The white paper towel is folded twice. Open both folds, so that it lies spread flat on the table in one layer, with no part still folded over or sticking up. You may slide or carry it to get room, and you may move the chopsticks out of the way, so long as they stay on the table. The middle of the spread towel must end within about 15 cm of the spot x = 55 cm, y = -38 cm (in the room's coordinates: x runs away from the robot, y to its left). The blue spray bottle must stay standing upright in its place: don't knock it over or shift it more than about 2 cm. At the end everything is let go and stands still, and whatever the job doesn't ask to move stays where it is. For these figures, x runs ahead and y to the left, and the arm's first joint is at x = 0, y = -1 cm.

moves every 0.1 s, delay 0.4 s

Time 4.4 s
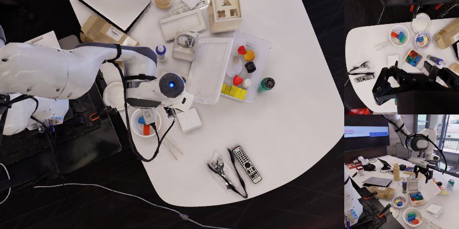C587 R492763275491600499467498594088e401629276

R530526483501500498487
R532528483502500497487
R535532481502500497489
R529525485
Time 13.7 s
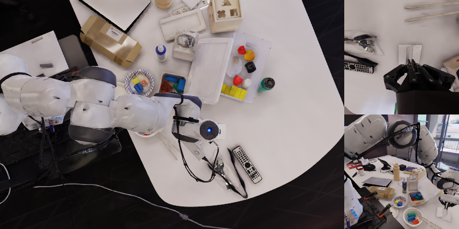C587 R535819244503600496432505573009e445679263

R465476530488500491491
R470482521491500493491
R469491520493501494491
R469497519493501494491
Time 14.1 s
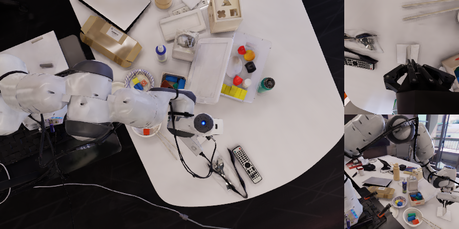C587 R533816248509599492432512572009e443674268

R477499511495501495491
R478506514495500496491
R479511517495500495491
R486508510496500496491
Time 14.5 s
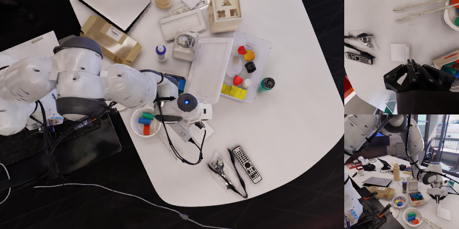C587 R525812258516597484433523571009e440666280

R486515511496500497491
R488522511497500497491
R492523507497500497491
R496523505497500497491
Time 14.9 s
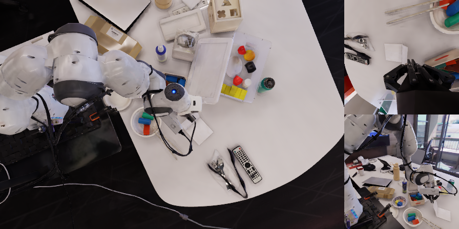C587 R516815265519596480434527570009e438665288

R502516499497500497521
R507509495498500497521
R510503493498500497521
R511501492498500497512
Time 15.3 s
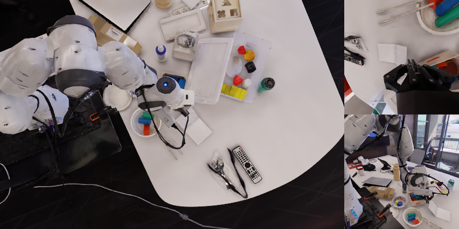C587 R510820271519596479434528570009e437666294

R511501492
R510501493
R509502495
R507503497
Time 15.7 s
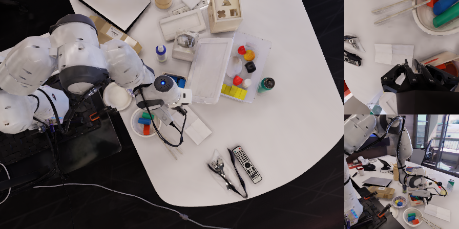C587 R508823272519596479434529569029e438669296

R506503500
R504503500
R502501500
hold
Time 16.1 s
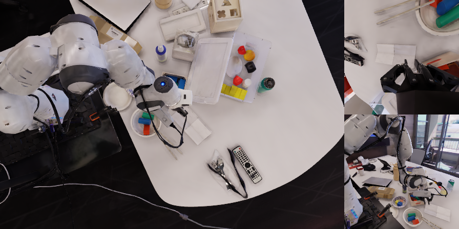C587 R510822270521595478435531569030e438669296

R499494500
R498488501
R497473502500500501506
R496458503501500501505
